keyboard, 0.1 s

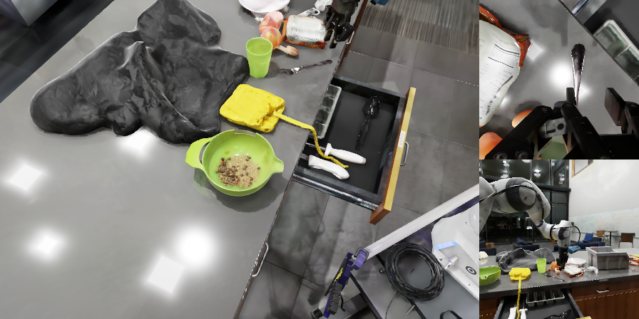R 294 667 854, -9 99 -4, 34 -1 -94, 33. Camera 763, -1 86 52, 100 1 0

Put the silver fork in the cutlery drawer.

> a1 f13 x1
